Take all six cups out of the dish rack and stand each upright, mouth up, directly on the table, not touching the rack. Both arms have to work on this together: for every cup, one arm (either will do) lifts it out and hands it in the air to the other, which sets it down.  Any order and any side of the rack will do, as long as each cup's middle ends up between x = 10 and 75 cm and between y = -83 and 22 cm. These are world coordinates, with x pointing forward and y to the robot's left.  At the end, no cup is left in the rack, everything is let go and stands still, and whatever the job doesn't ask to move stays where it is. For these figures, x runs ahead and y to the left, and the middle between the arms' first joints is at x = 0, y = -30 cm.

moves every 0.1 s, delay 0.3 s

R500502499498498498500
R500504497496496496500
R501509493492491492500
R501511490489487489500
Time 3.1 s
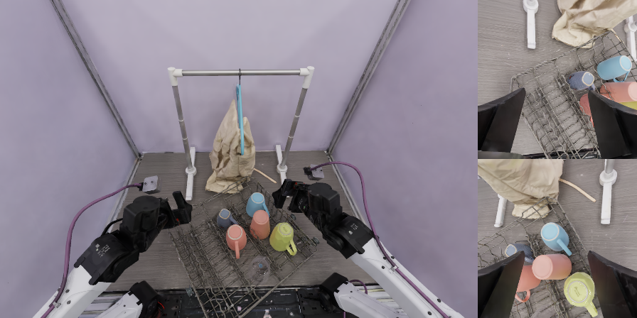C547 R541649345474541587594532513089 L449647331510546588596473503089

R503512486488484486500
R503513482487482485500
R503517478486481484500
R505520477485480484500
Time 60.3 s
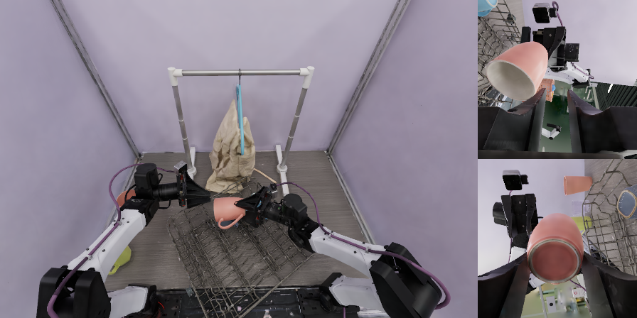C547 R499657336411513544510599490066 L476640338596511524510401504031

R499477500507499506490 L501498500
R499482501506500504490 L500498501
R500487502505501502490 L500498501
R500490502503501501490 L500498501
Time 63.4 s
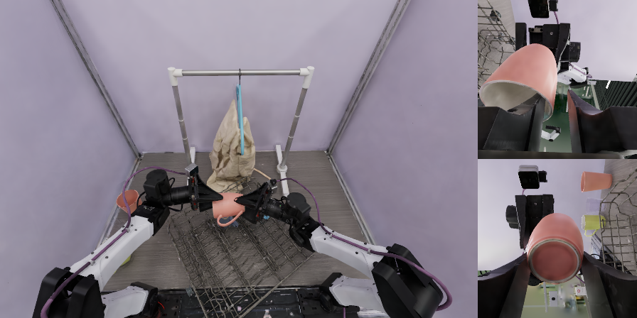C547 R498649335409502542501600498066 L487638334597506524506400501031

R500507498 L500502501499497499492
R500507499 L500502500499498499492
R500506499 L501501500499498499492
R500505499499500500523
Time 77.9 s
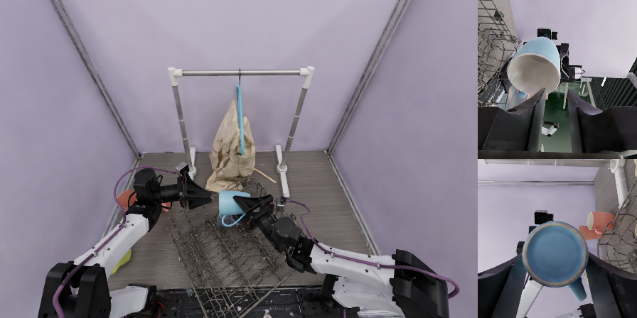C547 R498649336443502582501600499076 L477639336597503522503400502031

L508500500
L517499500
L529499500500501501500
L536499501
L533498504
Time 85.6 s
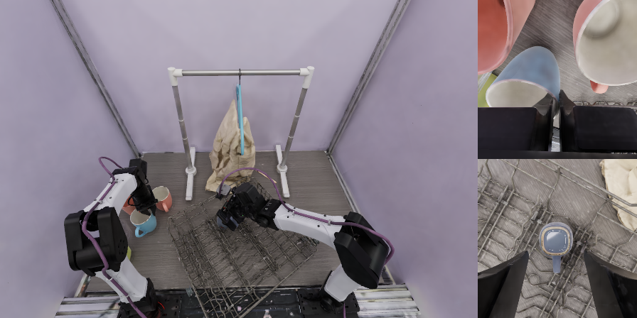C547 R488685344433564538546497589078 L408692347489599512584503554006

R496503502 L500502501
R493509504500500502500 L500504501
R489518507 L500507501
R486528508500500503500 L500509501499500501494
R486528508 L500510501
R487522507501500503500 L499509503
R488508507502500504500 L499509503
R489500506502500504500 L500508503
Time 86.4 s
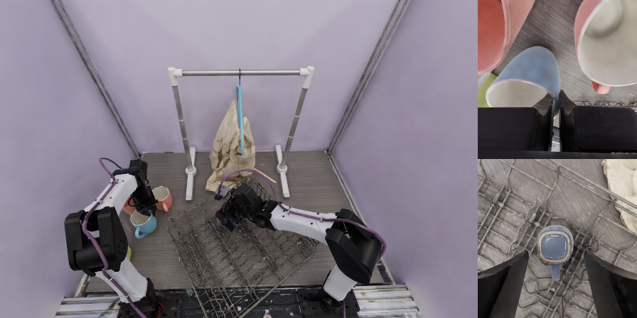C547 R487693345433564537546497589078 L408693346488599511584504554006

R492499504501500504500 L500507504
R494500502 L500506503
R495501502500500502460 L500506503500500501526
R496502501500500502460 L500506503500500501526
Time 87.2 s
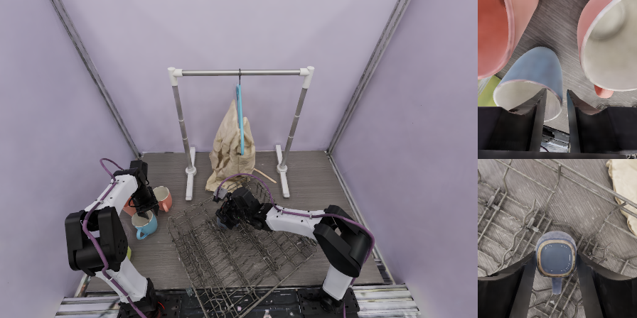C547 R484695347431562538546496589054 L407694346486598512584505554031

R500469499 L502476500
R501450497499501502490 L502460500
R503434496496503506490 L504451501501501495500
R505420496495506512490 L507452497501502491500
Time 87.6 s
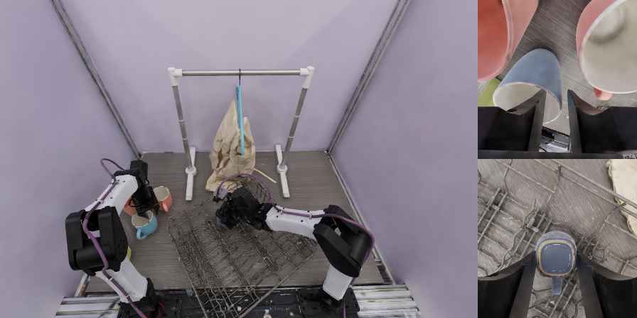C547 R484695347431562538546496589054 L407694346486598511584505554031

R502428497497506513490 L508468491499502491500
R502435495494507518490 L515472488500504485500
R505444495490509521490 L520472488503505480500
R507450495487511524490 L531468489506507475500
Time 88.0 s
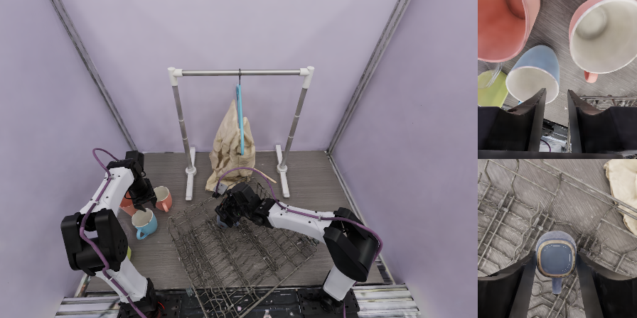C547 R484683345431561537548502587054 L408682349489598514585502553031

R509452495486513527490 L539464491509508473500
R509455493487513528490 L547462491510508472500
R506456494487513530490 L551462491510508471500
R504454496488513531490 L553463490509508470500
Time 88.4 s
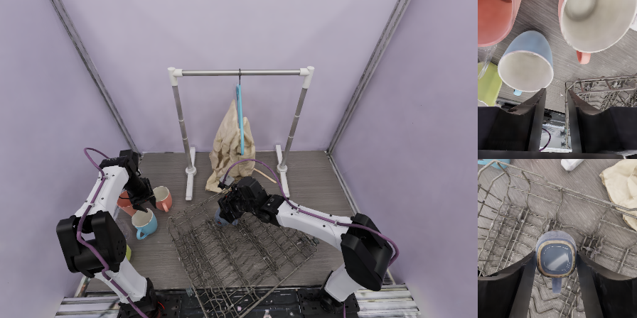C547 R487676344426556537556519581054 L413678346506599515586487550031

R503451497489513532490 L554465488509509469500
R503448497490513533490 L556466487508509469500
R503447498491513533490 L557467485508510469500
R503447498491513533490 L557466486508510468500
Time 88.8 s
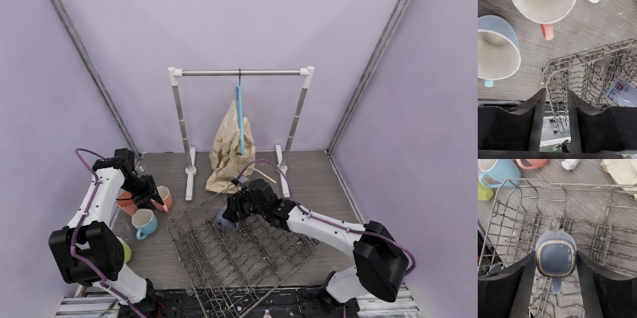C547 R490674341422549539561543566054 L425670346528593524583464543031

R504447499491513533490 L556465487508509468500
R505448499491514533490 L555464489509508468500
R507448499491514533490 L555463490509507468500
R508447500492515533490 L554461491509507467500
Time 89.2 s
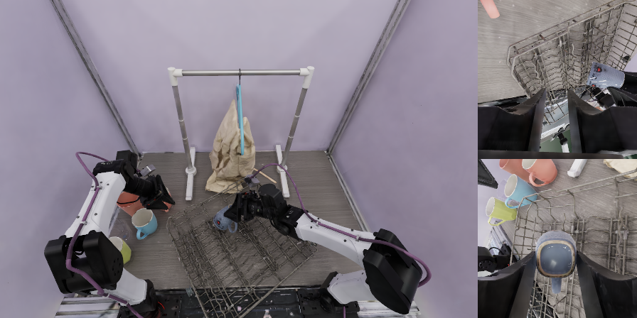C547 R492670339419538544557565550054 L439664342551582526575443533031

R509447502492516533490 L553460492509507467500
R510447503492517533490 L552458493510507466500
R509448502492516532490 L550459493509507467500
R507451502496513526490 L537463495508506473500
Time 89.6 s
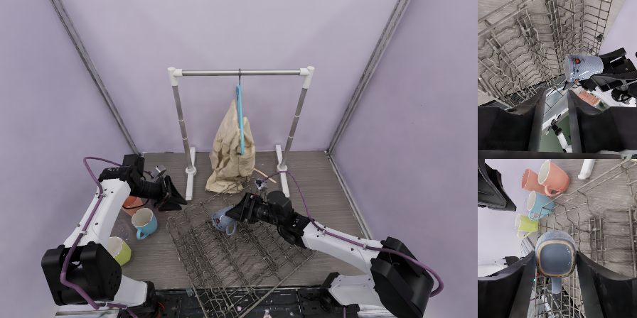C547 R494666336417528549547583532054 L453658339570566527562425524031

R506453502497512525490 L532463496508506475500
R506455501498510523490 L527465497507505477500
R507459501498510522490 L527468494506506478500
R507461501499509519490 L522470494506506481500
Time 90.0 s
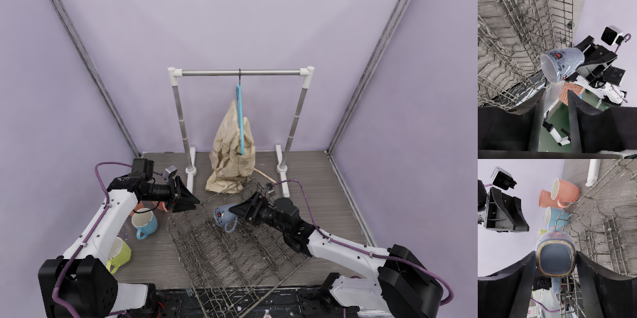C547 R496662336420521557536592517054 L464653338582550527547413518031

R506460502500509519490 L518470495507506481500
R506461502500509519490 L515473495506506482500
R506462502500508519490 L513475493506507483500
R507464501500508519490 L513474493506508484500
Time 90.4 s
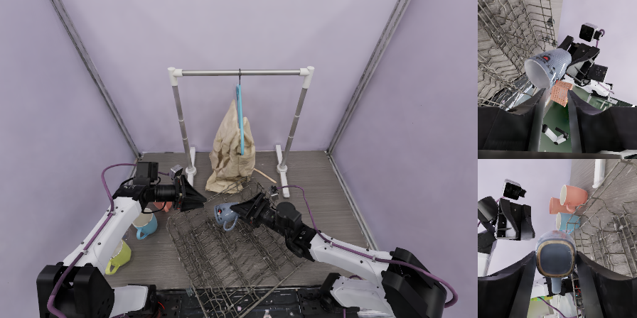C547 R497660336423517561526596507054 L471650338589537528535407514031

R507464501501508518490 L511474493507508485500
R507463501501508518490 L510475492507508485500
R506462502501508518490 L509476490507508485500
R506462503503507516490 L506478491506507488500
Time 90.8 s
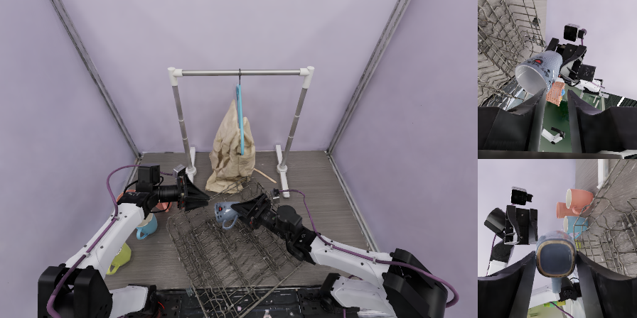C547 R497659336426514565517598498054 L475647339593525527523403510031

R506464502504505514490 L504479491506506491500
R506466502505504511490 L502480491506506494500
R506467501506503510490 L501484490505506496500
R505468501506503510490 L501487489503506496500
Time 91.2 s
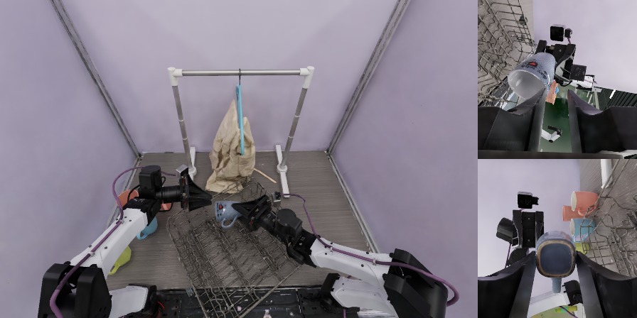C547 R497658336428512568511599494054 L477646339595517526515401508031

R505468501506502509490 L501489490503505497500
R504471500506502508490 L501490491503505497500
R503479500504501506490 L500494493502503498500
R501489501502501503490 L500498496
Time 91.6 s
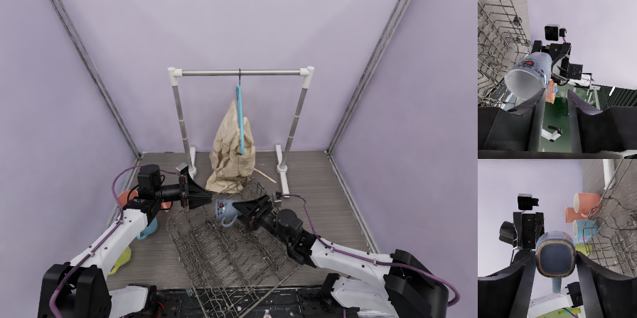C547 R498655336429508569507600495054 L477643338596513525512401505031

R499497502
R499501501 L500502501
R499501501 L500502502
R498501501 L500502502
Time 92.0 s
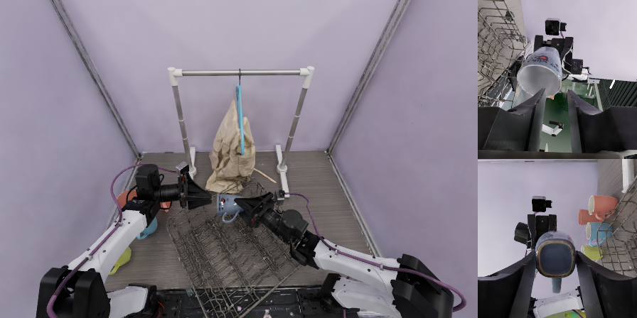C547 R499649336429501571501600499054 L477641336597510522510401502031

R498501501 L500502502
R498501501 L500502502
R498501501 L500501502
R498501501 L500501502
R498501501 L500501502
L500501502
L500501502
L500501502
hold
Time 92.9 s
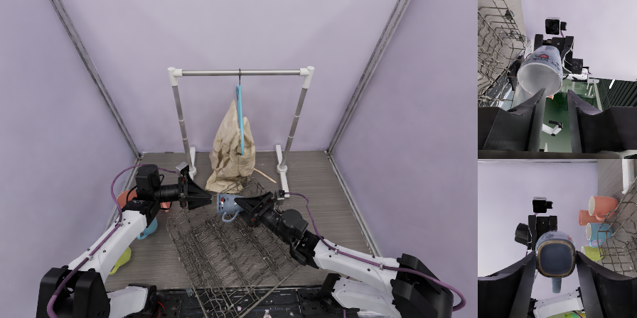C547 R499649336429502571501600499054 L477641336597510522510401502031

hold
hold
hold
hold
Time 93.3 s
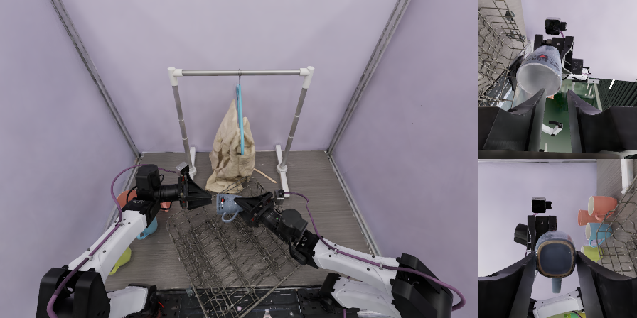C547 R499649336429502571501600498054 L477641336597510522510401502031

L506500500
L513500500
L523499499499500501500
L529499500
L527499502
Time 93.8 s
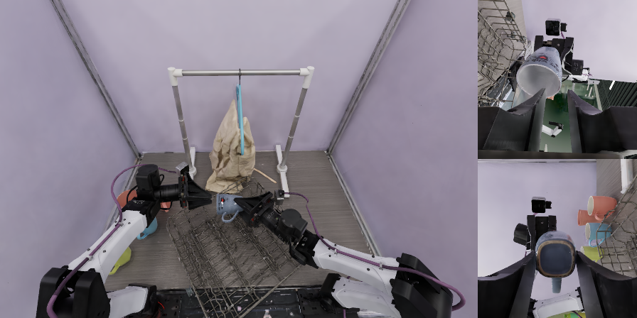C547 R499649336429502571502600498054 L479641336597511522511401502031

L522498505
L512496507501497500500
L506495506502497500500
L503494505502498500468
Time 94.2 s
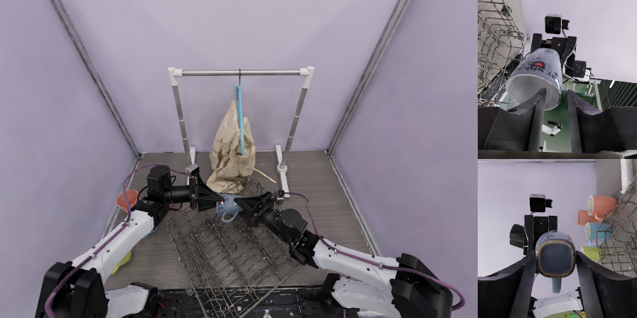C547 R499649336429502571502600498054 L487642334597513520512401504031

L502494504503498499468
L502493503503499499480
R501498499 L502494502503500499493
L502494502503500499493
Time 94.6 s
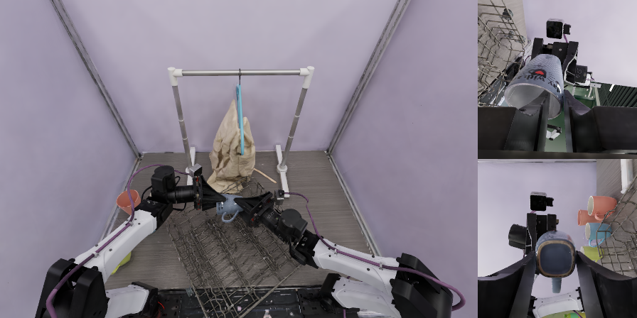C547 R499650336429503571502600498054 L489643336597513522513401505008

L502494502502500499493
R501498499501500501535 L502494502
R501498499501500501535 L502494502
R506499499501499501533 L497495501502500500493
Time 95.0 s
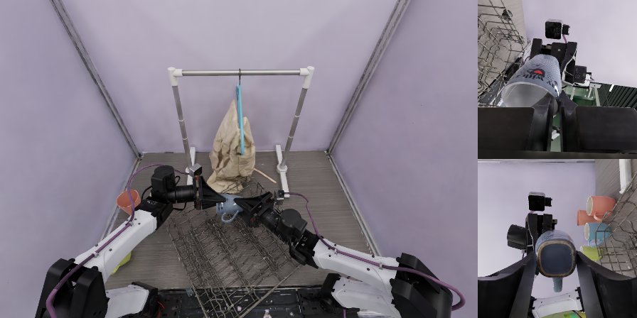C547 R499650336429503571502600498054 L489642336597513522513401505008

R510504499 L490493500
R519509499498499497500 L477494498502499506493
R528512500497500497500 L467497495501499512493
R530514500497500496500 L456504490500498519493
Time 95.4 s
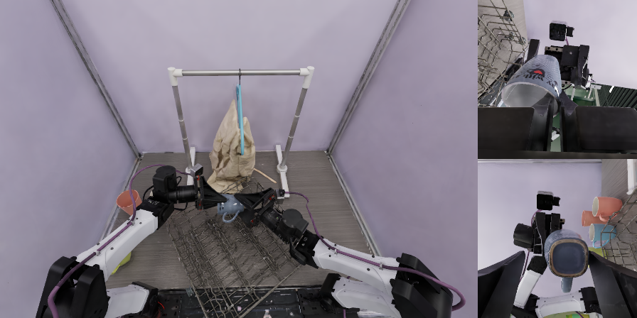C547 R499646336429498570498600501088 L490643336597514522513401506008

R527519498496500496500 L453514481497500524493
R518530496493498493500 L453523471494501527493
R513542497490498491500 L454527465493502528493
R509544498489498491500 L466524467493503521493
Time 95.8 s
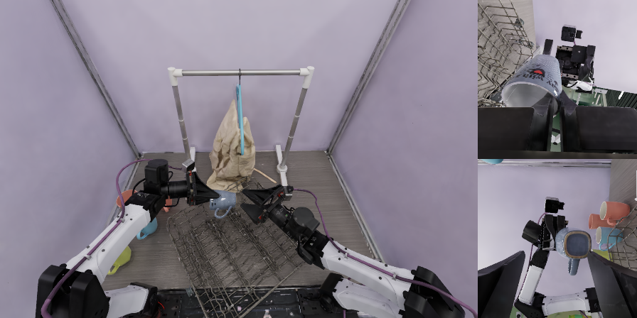C547 R506640337430492571494600505089 L481641339593523527523403504008

R510542499490499491500 L465524467492502520493
R511540499490499492500 L464522468492502521493
R510538499490499492500 L470514474494501516493
R511538499490499492500 L467513475494501518493
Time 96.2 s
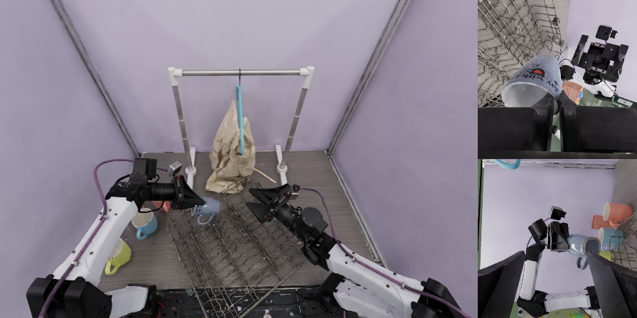C547 R510639337430491571494600507089 L469648333583549527549413508008

R511538499490499492500 L465515472493501519493
R510539499489499492500 L471511475494501515493
R511540499489499492500 L468512475494500517493
R511540499489499493500 L466513472493500519493
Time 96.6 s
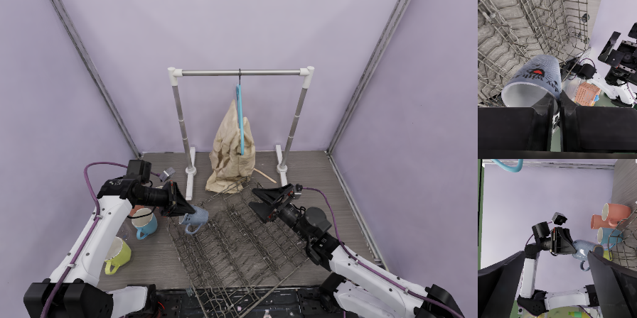C547 R512639337430491570494600507089 L460653329572564527563423512008

R510540499489499493500 L472508475494500515493
R510540499489499493500 L468509474495500517493
R511538499489499493500 L465510471495500519493
R509538499489499493500 L471506474496500515493
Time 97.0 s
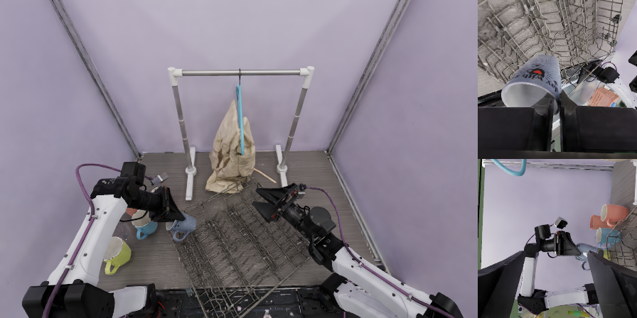C547 R516639337430491571494600507089 L449659325556579525578439517008

R510539499489500493500 L468508472495499517493
R510540499489499494500 L466512470494499519493
R510540500489499494500 L472510472494500515493
R511539500489500494500 L469516470493499517493
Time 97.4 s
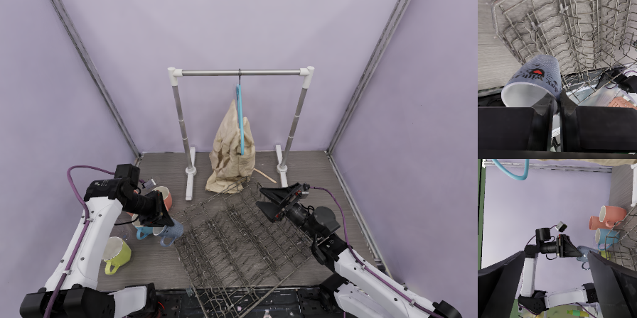C547 R518639337430491570495600508089 L441662323543587524586452519008

R510537499489499494500 L467523468491499518493
R509537498489499494500 L471524469490499516493
R510537499488499494500 L472529472491499517493
R509539499488499494500 L473533476493499518493
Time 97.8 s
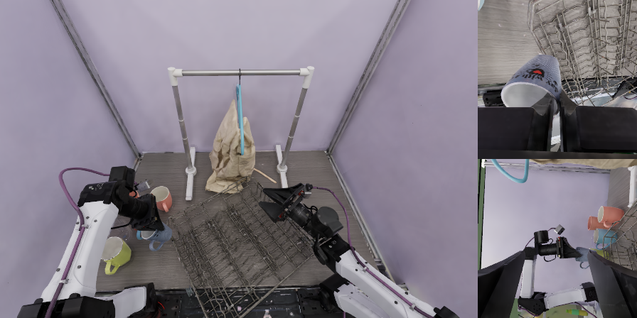C547 R521640337430491570495600508089 L432666318525594524593470522008

R509539500488499494500 L475536478494499518493
R509538500488499495500 L477538481495498518493
R508538499488499495500 L482536485496499517493
R507538499488499495500 L485534488496498516493
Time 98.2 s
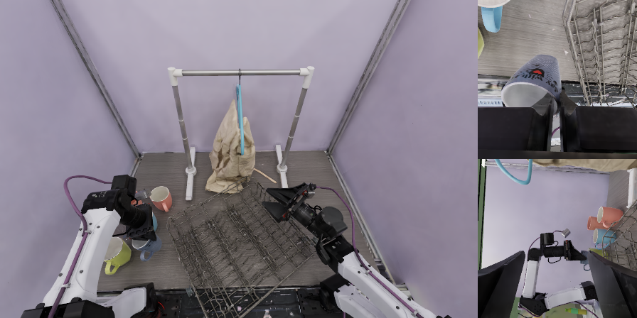C547 R524639338430491571496600508089 L425674314511598518596485525008

R506537499488499495500 L487528489497497514493
R506537500488499496500 L489523491498497511493
R506538500488500496500 L491519490498497508493
R505537500488500496500 L493517489497497506493
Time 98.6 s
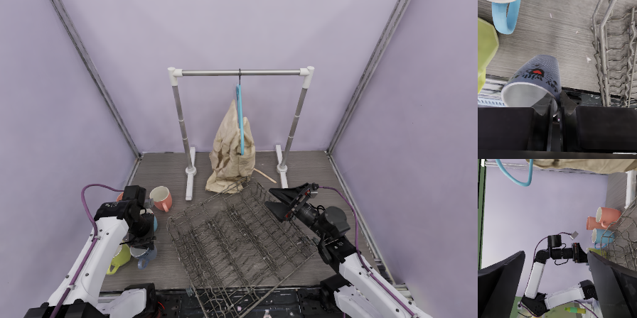C547 R526640337429491570496600509089 L421686311495599515597502524008

R504536500488500496500 L494514489497497505493
R504534500488500496500 L494513488496497504493
R505535501488500496500 L495511487496498504493
R505535501488500496500 L495512486495498503493
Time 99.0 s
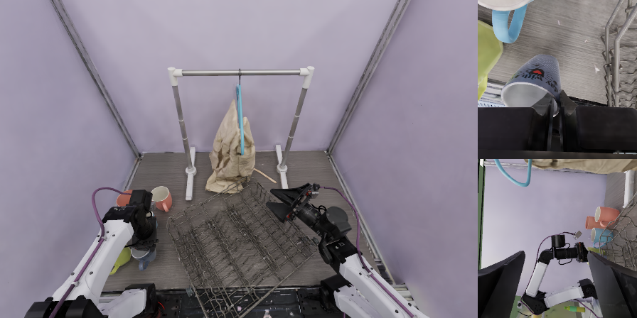C547 R527640337429492570496600508089 L420691312489598516596507525008

R505534501489500496500 L496513486495499503493
R504534501488500496500 L496512485495498502493
R503534500489500497500 L496509486495499502493
R503534501488500497500 L496506486495499502493
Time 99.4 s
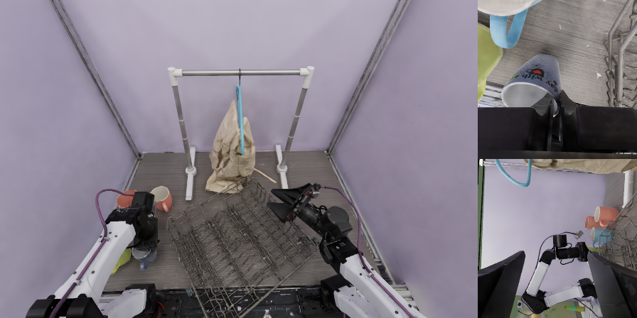C547 R528640337429492570497600508089 L419693312487598517596508526008

R502533501489501497500 L496505486495499502493
R502529501490501497500 L496505485494499502493
R501521500492500498500 L496505484494499502493
R501512500495500498500 L496504484494499501493
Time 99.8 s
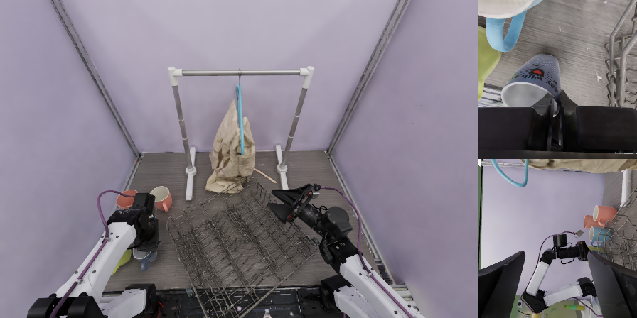C547 R528644337429495570498600505089 L419694312487598518596508526008

R501505501 L497502487495499501493
L498500490496499501493
L499499494
R500498500 L500499497
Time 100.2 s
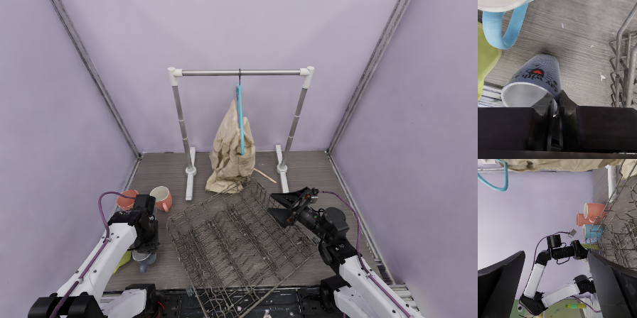C547 R528649338429502570500600497089 L419695310486598514596510526008

R500498500
R500498500
R500498500
R500498500
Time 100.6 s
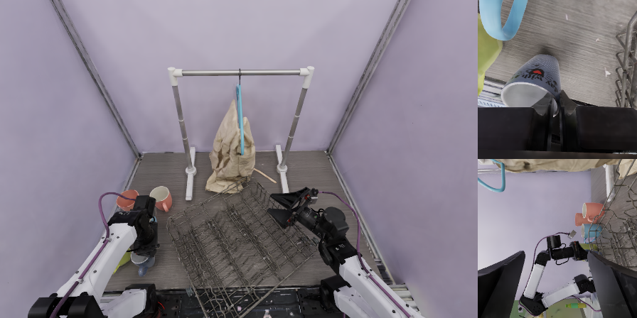C547 R528649338429503570500600497089 L419695308485598512596512526008

R500498500
R500498500
R500498500
R500498500 L500501501502500500493
R500498500 L500503501
R500498500 L500505501
R500498500 L500508502503500501493
R500498500 L500508503503500501493
R500498500 L500507504504500501493
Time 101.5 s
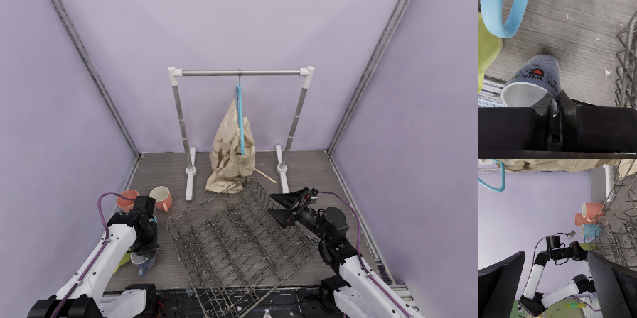C547 R528649337429503570501600497089 L419695308485598512596511527008

R500498500 L500504505503501501493
R500498500 L500504505
R500498500 L500503505502501500525
R500498500 L501503504502501500525
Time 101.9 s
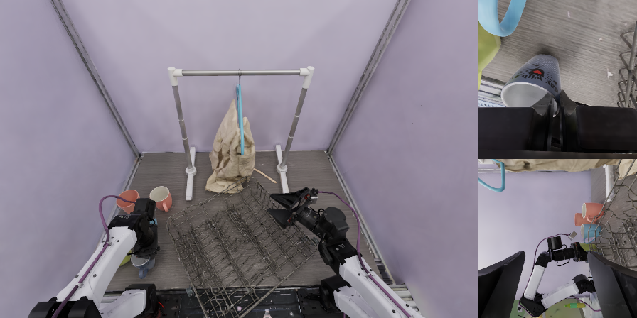C547 R528649337429503570501600497089 L419697307484598513595512528008

R500498500 L501503503502501500522
R500498500 L501504503
R500498500 L502496503
R500498500 L501488502
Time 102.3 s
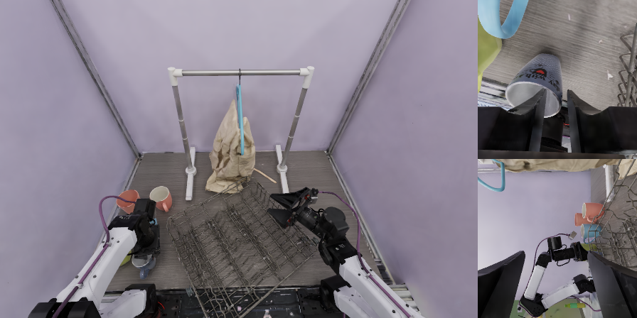C547 R528649337429503570501600497089 L418697308483598514595512528032

L501474502
L501461502
L501448502505501501500
L501443498508502502500
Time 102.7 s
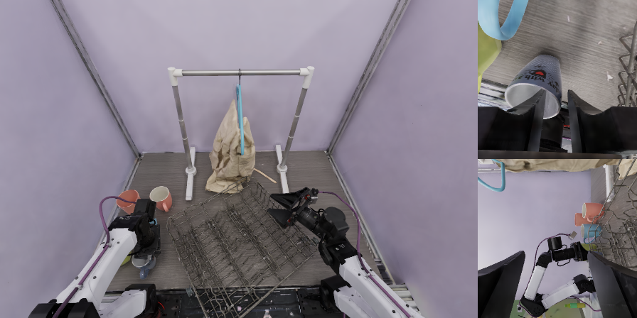C547 R528649337429503570501600497089 L418697308483598515595512528032

L501448493509502502538
L500454492508501502538
L499468492503500502527
L499479493
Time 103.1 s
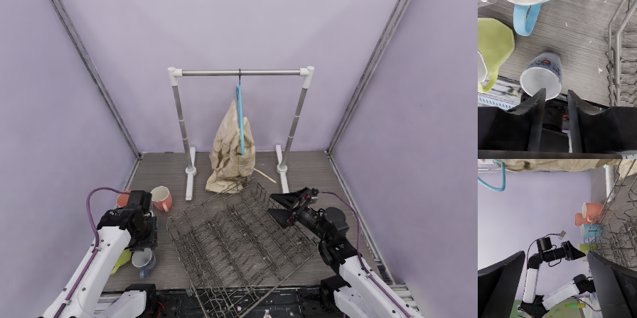C547 R528649337429502570501600497089 L419681311482595526596511527042

L500488495
L500493496
L500494498
L500494500
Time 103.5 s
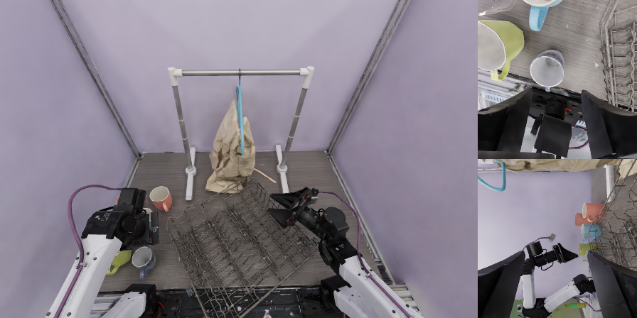C547 R528649337429502570501600497089 L418673309481593530596511527069

L501494501
L501494501
L500495501
L500498500
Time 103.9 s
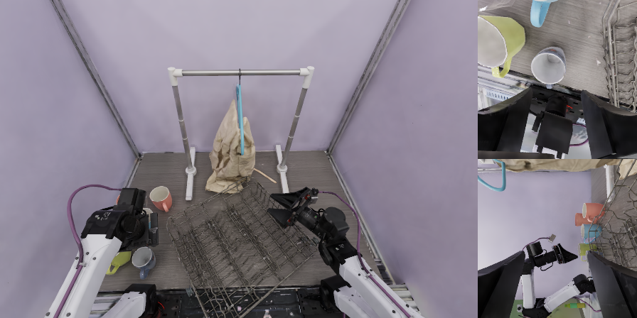C547 R528649337429502570501600497089 L418673308480594528596512527069

hold
hold
hold
hold
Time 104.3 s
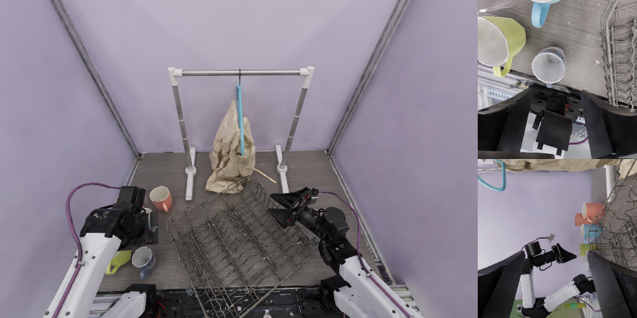C547 R528649337429502570501600497089 L418672309480594528596512527069

hold
hold
hold
hold
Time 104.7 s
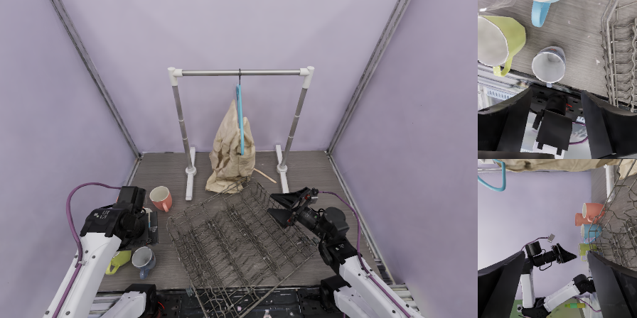C547 R528649337429502570501600497089 L418672309480594528596512527069

hold
hold
hold
hold
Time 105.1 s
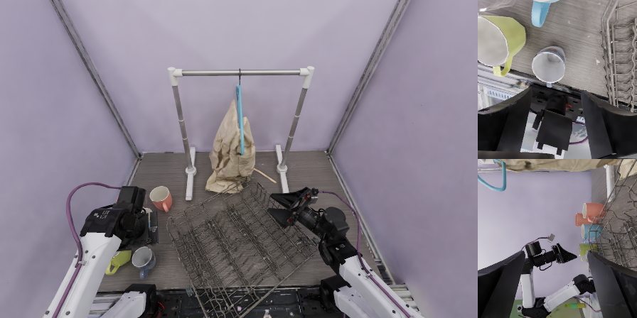C547 R528649337429502570501600498089 L418672309480594528596512527069

hold
hold
hold
hold
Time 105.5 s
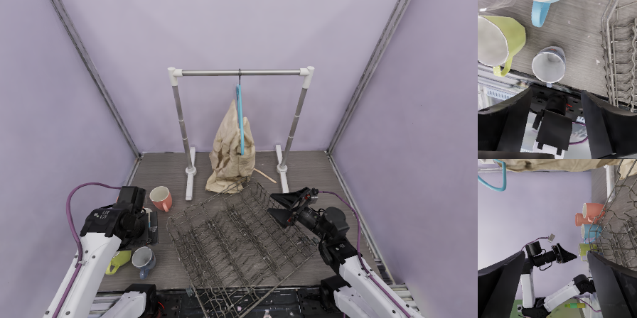C547 R528649337429502570501600498089 L418672309480594528596512527069

done
